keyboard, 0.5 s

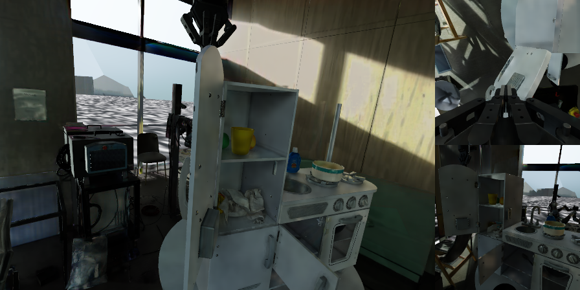R -30 -90 509, 1 100 0, 93 0 38, 1. Camera 780, 2 21 98, 100 -8 0

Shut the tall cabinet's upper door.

> d23 s6 x1
